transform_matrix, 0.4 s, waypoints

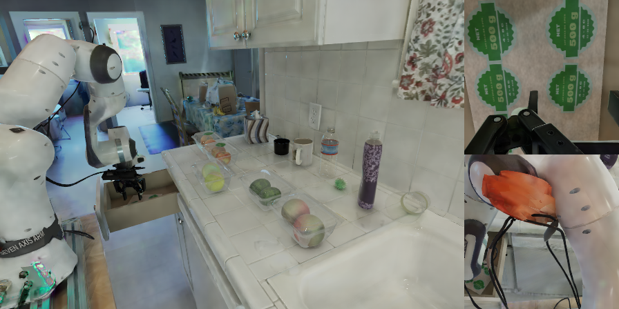R 286 458 -141, 0 0 -100, -83 56 0, 67. Camera 166 -698 489, 46 80 -38, 85 -52 -6
matrix: -0.561 -0.827 -0.001 0.286 -0.827 0.561 -0.001 0.458 0.001 0.000 -1.000 -0.141; gripper: 0.067

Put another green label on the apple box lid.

matrix: -0.565 -0.825 -0.004 0.285 -0.825 0.565 -0.004 0.457 0.005 0.002 -1.000 -0.173; gripper: 0.068
